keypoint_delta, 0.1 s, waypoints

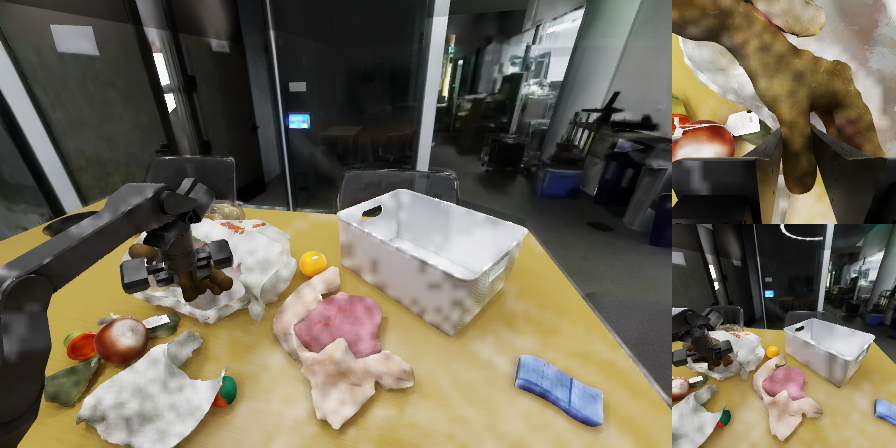R -332 374 467, -30 89 36, 84 7 53, 21. Camera 480, -1 46 89, 100 3 0

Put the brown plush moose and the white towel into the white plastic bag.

R497505506519501513484498491
